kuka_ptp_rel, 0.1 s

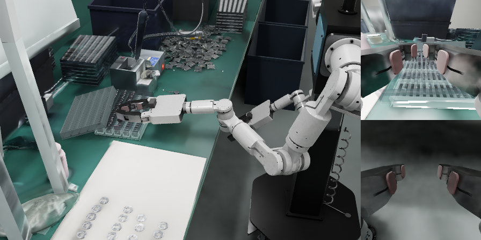R joints 77 -105 105 58 -59 8 -144, 410 -438 -418, 74 0 -67, 0 -100 0, 101. L joints -107 -92 144 -79 64 54 -82, 854 186 91, 98 1 -18, 1 -100 -2, 27. Torso joints 189. Base. Camera 308 1676 1165, 15 -80 -58, -98 -19 0

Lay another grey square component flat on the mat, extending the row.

L: PTP_REL {A1 0.07, A2 0.00, A3 -0.03, A4 0.17, A5 0.21, A6 -0.14, A7 -0.15}
L: GRIP(30.2)
